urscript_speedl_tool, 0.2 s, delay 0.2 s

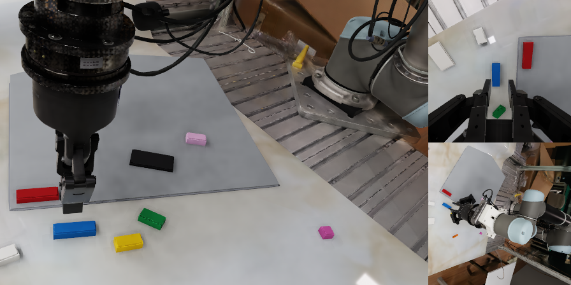R -69 363 321, 0 100 0, -32 0 95, 28. Camera 427, 16 61 78, 97 -25 0

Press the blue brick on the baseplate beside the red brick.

speedl(in_tool([-0.005, -0.007, 0.005, 0.00, 0.00, 0.00]), a=5)
rq_move(172)
